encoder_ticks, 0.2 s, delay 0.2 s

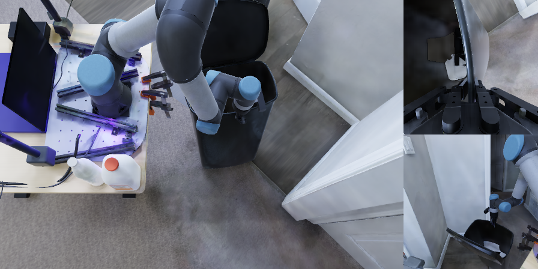R joints -197 -48 124 -163 -89 -28, 489 -5 609, -4 3 -100, 18 -98 -4, 9. Camera 328 -495 1929, 1 29 -96, 100 0 1
-194,1498,3456,199,1033,1733,9

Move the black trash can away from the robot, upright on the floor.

-158,1530,3342,264,1051,1849,0
